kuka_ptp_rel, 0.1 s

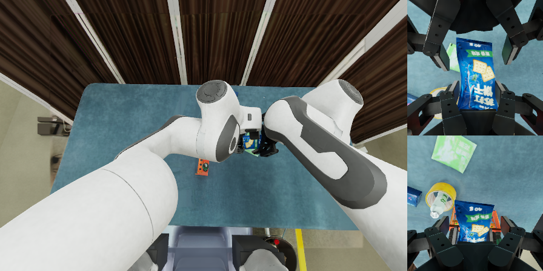R joints 17 -8 -19 -140 25 127 25, 456 -195 220, -3 38 -92, -100 -4 2, 76. L joints -29 10 -8 -123 -28 141 32, 458 -151 211, -3 -37 -93, -100 6 0, 50. Camera 242 -18 848, 34 1 -94, 2 -100 0

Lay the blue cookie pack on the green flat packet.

R: PTP_REL {A1 -0.10, A2 0.01, A3 0.13, A4 -0.01, A5 0.07, A6 0.06, A7 -0.02}
L: GRIP(50.1)
